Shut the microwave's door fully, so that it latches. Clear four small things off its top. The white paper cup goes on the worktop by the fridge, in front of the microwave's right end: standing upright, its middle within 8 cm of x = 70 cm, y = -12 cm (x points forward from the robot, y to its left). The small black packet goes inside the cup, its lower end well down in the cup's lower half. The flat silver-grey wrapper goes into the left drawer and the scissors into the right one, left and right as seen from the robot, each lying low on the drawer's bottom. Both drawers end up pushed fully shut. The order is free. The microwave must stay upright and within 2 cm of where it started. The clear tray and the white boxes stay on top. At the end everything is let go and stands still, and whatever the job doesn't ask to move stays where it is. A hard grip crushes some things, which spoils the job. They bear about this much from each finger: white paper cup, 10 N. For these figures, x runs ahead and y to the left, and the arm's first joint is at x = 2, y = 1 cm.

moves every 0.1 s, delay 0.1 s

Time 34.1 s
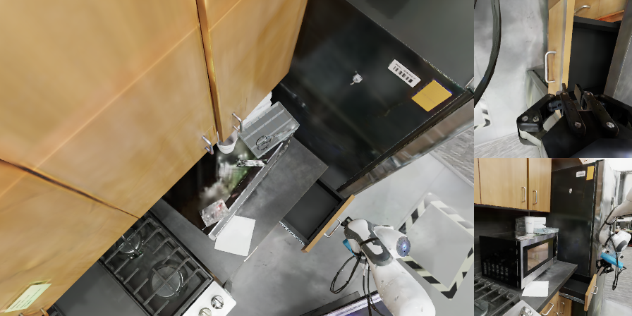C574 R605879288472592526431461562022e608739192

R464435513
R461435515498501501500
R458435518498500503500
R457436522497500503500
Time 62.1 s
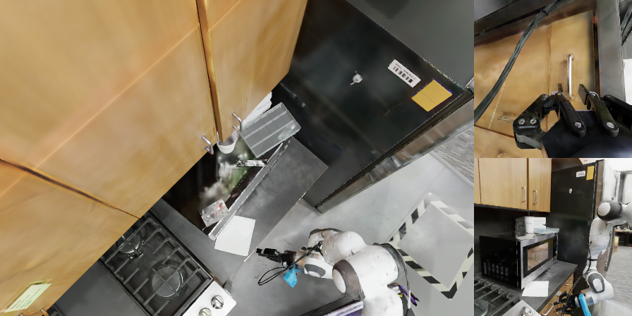C574 R514915258408535518470408525036e591774243

R489504496
R492506498
R493506499
R496505497
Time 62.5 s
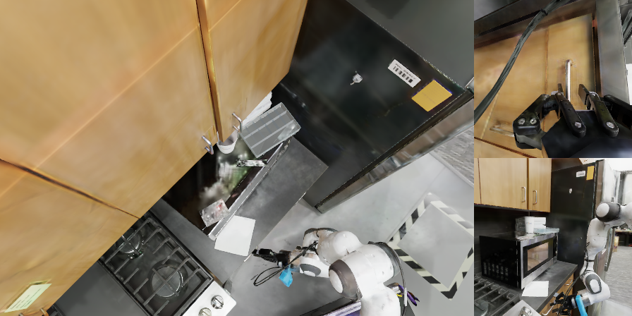C574 R510916258407533517471408525036e589776244

R496505496
R497505496
R496505497
R496506497
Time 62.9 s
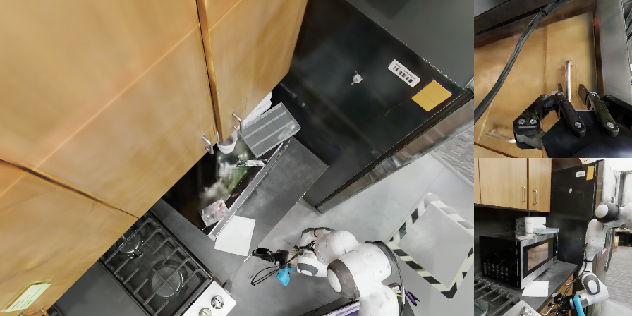C574 R507916259407533517472407525036e588777244

R497506497
R500505496
R503505495
R504504496
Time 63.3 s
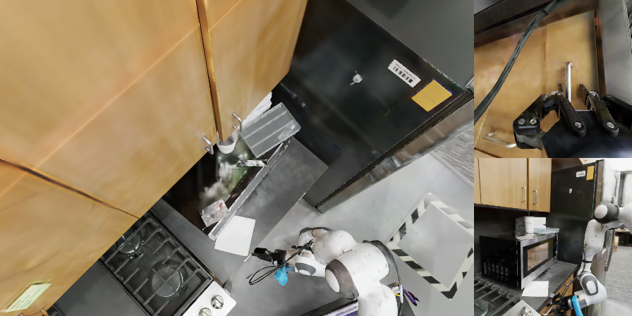C574 R505917259407533517472407525036e587778244

R504503496
R505503495
R504503495
R504502496
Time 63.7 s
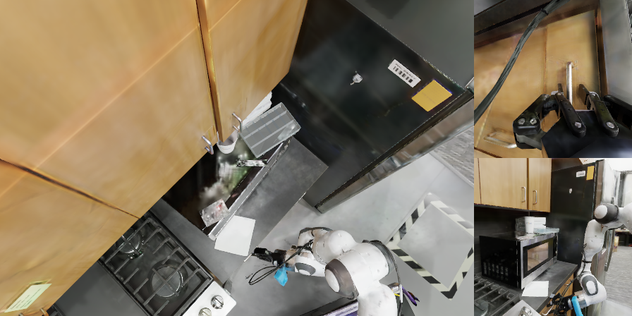C574 R506918259407533517472408526036e587778245

R504501497
R503500498
R503499499
R502499500
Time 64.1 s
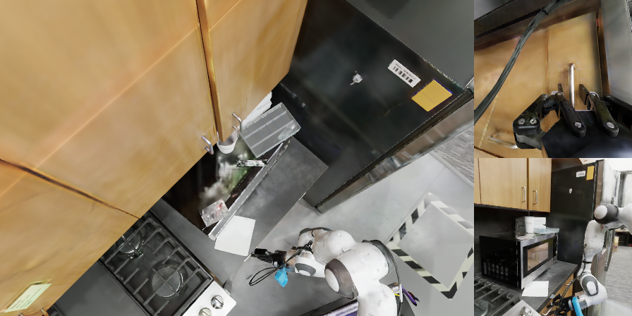C574 R506918258407534517472408527036e587779245

R502498501
R501498501
R500498501
R500497500
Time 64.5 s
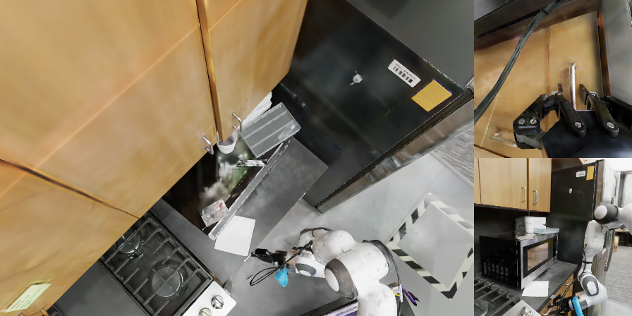C574 R507918258407534517471408527036e587779245

R499497500
R499497500
R500497500
R500497500
R500498500
hold
R500499500500501500464
R500499500500501500464
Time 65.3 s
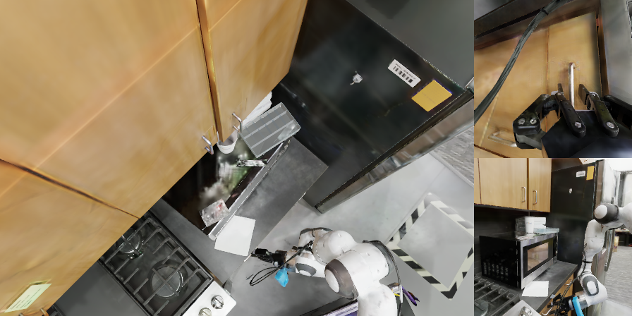C574 R507918258407534517471408527033e587778244

R500499500500500500468
R500499500500500500477
R510500490497500496487
R521501481493500493489
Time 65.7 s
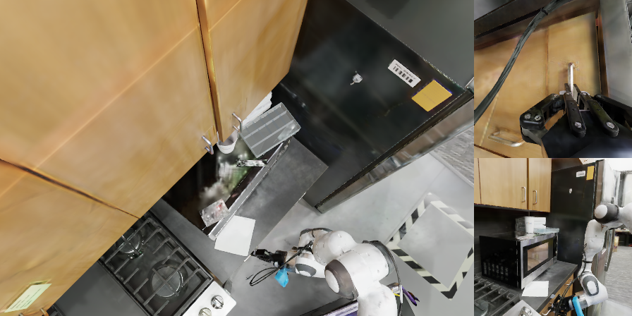C574 R507918258408534517471408527011e587777244

R531501470489500489489
R540501462487500486489
R539501463488499486490
R541501461487499485490
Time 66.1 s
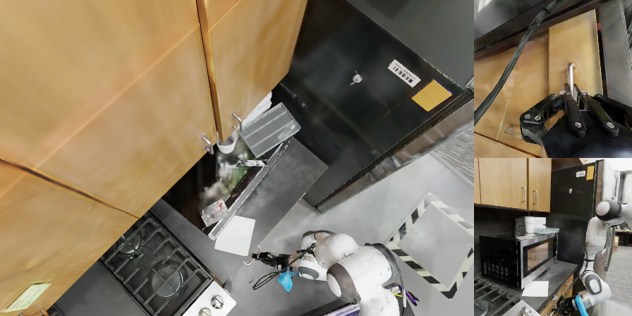C574 R514918251411543515464414535011e587772241

R541501461487499485490
R537501465488499486490
R538501463488499486490
R540501462487498485490
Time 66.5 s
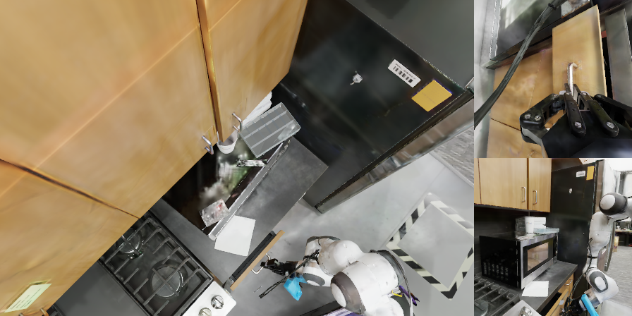C574 R523918242417554510455423544011e588765235

R536500465488498486490
R537500464488498486490
R535500465488498487490
R533500467489497488490
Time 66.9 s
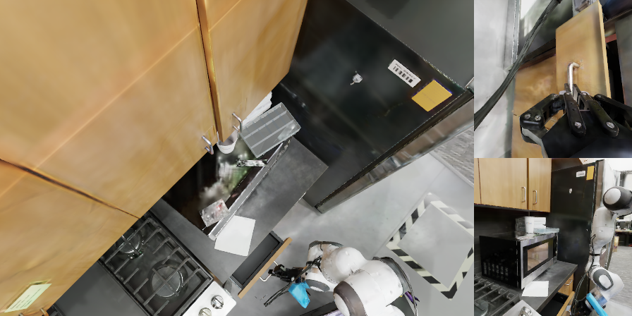C574 R532918234424564505447433552011e588760230

R528500472490497490490
R524500475492497491490
R520500479493498492490
R517500482494498493490
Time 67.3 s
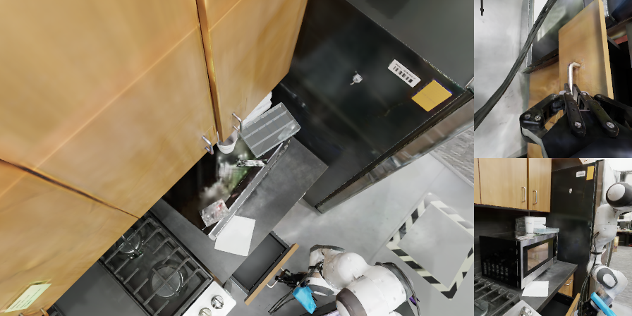C574 R539918228428570500442441556011e588757227

R515500484494498494490
R514500485494497494490
R513500485494497495490
R513500485495497495490
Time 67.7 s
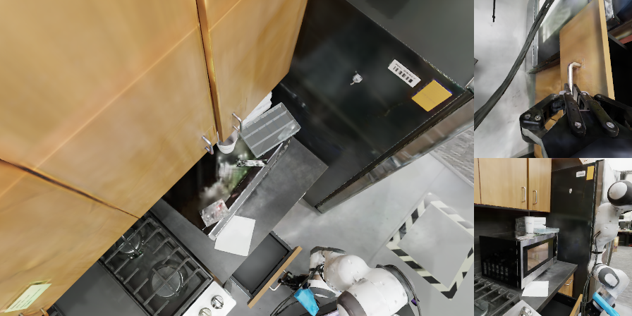C574 R541919226431572497440445558011e589756225

R513500486495497495490
R511500488496498495490
R509500490497498496490
R507500492497498497490
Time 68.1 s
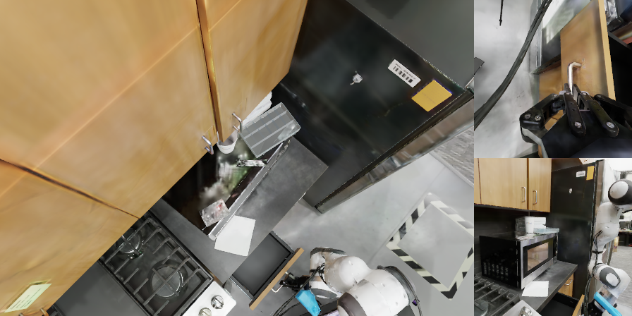C574 R543919224432573496439447559011e589755224

R505500493497497497490
R505500493498497497490
R505500493498497497490
R504500494498498498490
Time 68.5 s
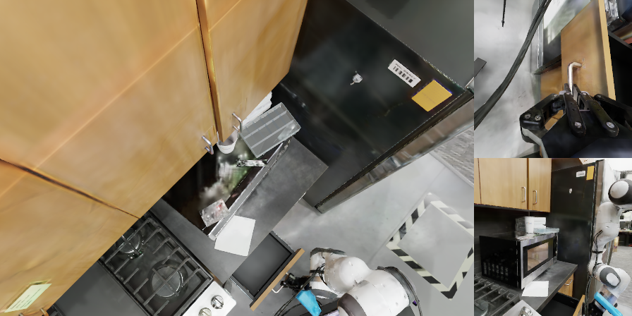C574 R544919224433574495438449560011e589755224

R503500495
R502500496
R501500497
hold
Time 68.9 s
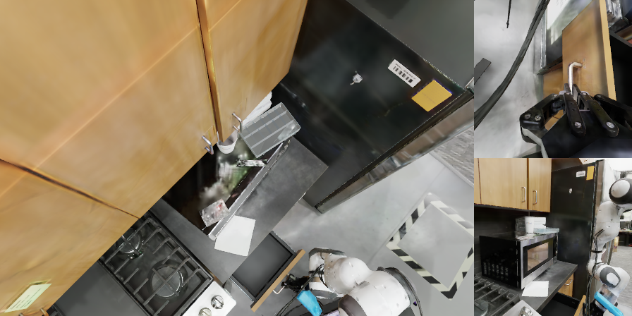C574 R545919223434575493437451560011e589755224

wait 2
R498500500
R498500500
R498500500
R498500500
R498500500
R498500500
R498500500501499500514
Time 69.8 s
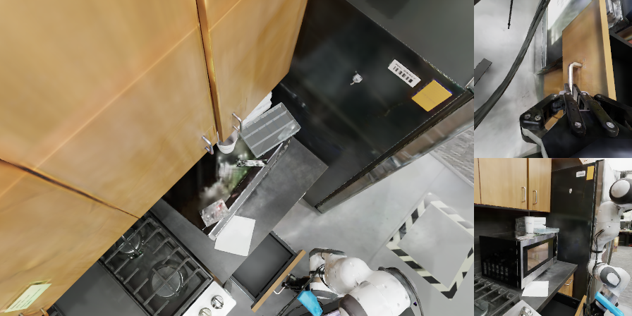C574 R545919222434575493437451560011e589755224

R498499500501499500510
R506490501500499500510
R516480506
R517469513497501499500
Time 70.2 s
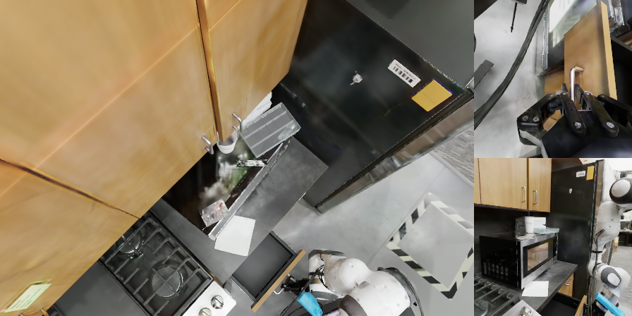C574 R546918220434575490435451558021e590753221

R514461517493502497500
R503455519487501494500
R492452520483500492500
R483447522480500489500
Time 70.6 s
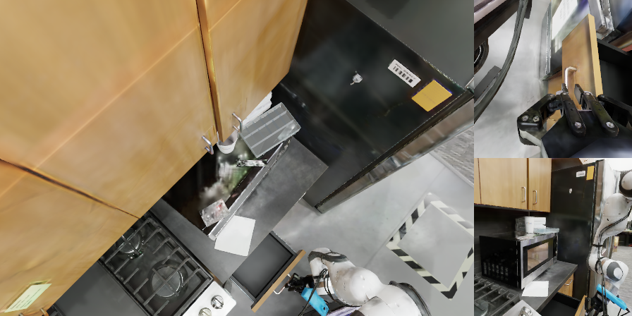C574 R548908222437575478432460561021e593746210

R477443524479500488500
R470436529482502489500
R466432532485503489500
R464430535491503491500
